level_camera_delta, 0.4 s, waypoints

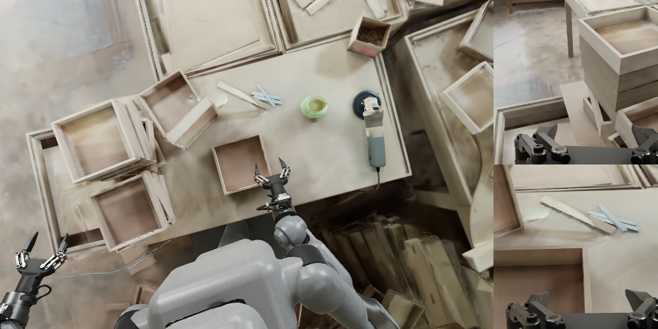R 81 1122 48, -20 64 74, 96 0 26, 89. L -580 895 -179, 4 57 82, 100 0 -5, 89. Camera 1215, 0 100 3, 100 0 0

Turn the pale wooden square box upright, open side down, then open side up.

R497548519499501501441
